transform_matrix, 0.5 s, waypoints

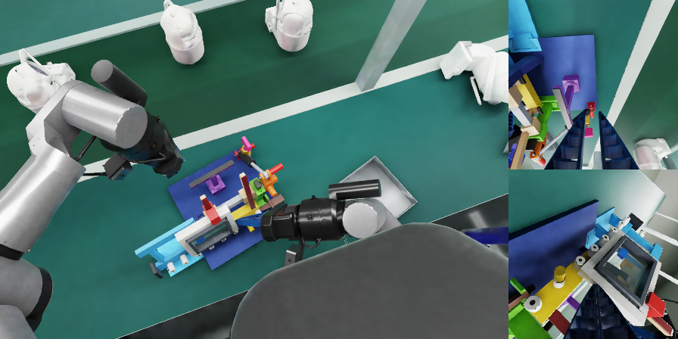R 298 3 94, 33 82 -47, -31 57 76, 0. L 466 86 166, 5 -22 -97, 98 18 1, 16. Camera 144 23 878, 31 -11 -94, -33 -95 0
right matrix: -0.892 -0.309 0.330 0.298 0.105 0.567 0.817 0.003 -0.440 0.763 -0.474 0.094; gripper: 0.000
left matrix: -0.171 0.984 0.047 0.466 0.958 0.177 -0.224 0.086 -0.229 0.007 -0.973 0.166; gripper: 0.016

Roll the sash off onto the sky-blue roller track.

right matrix: -0.892 -0.312 0.329 0.291 0.105 0.564 0.819 0.032 -0.441 0.765 -0.471 0.094
left matrix: -0.172 0.984 0.048 0.466 0.958 0.178 -0.225 0.085 -0.230 0.007 -0.973 0.167; gripper: 0.015
